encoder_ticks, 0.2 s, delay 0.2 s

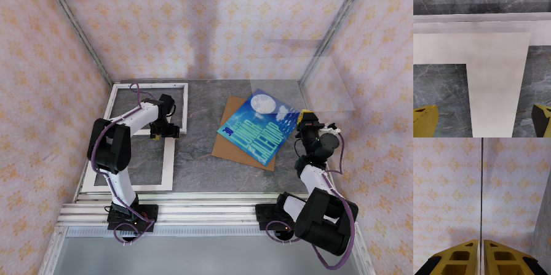R joints -26 63 19 49 -26 92, 340 -385 249, 100 1 7, 7 1 -100, 2. L joints -15 110 78 -57 0 -18, 339 192 54, 3 0 -100, 0 -100 0, 78. Camera -112 3 852, 49 0 -87, 0 -100 0
1752,2763,2263,2603,1753,3100,2,1876,3294,2939,1404,2044,1838,78

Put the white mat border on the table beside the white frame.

1752,2763,2263,2603,1753,3100,0,1860,3322,2914,1464,2048,1815,69
